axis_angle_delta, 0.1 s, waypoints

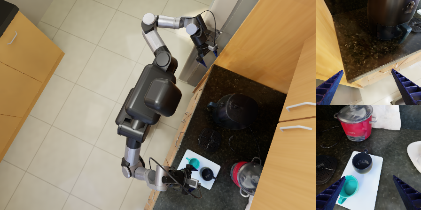R 436 -335 192, 78 18 -60, 22 -98 -1, 103. L 247 421 200, 77 -29 -57, -38 -93 -3, 103. Camera 129 -209 1353, -8 17 -98, 91 41 0

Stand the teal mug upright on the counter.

right position: -5.3 6.5 -8.1; rotation: -0.27 0.95 0.15 15.3
